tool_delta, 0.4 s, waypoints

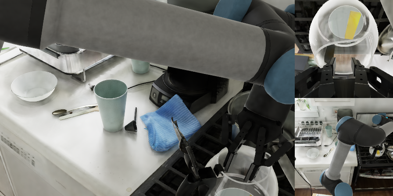R 173 509 452, -35 83 -44, 78 0 -63, 32. Camera 684, 0 61 79, 100 0 0

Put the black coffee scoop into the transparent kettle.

R503432434496535472508
